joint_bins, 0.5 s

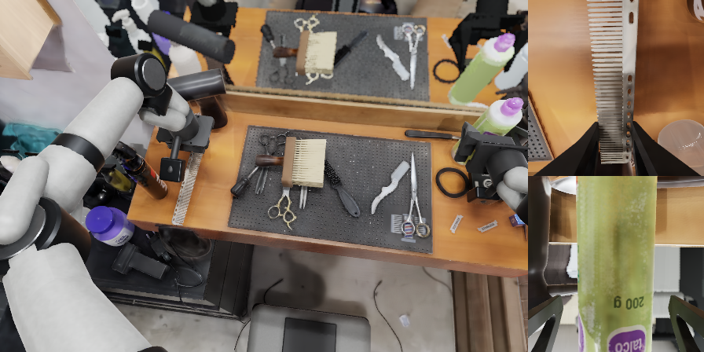R joints -68 70 -93 -109 -96 20 -31, 513 -260 118, 93 -2 -37, 2 100 -1, 84. L joints -64 51 -59 -72 -77 -73 -22, 454 317 56, 4 0 -100, 6 100 0, 27. Camera 125 80 726, 38 11 -92, 13 -99 -7

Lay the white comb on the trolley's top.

126 131 126 124 129 126 128 240 125 134 119 120 146 134 116 1
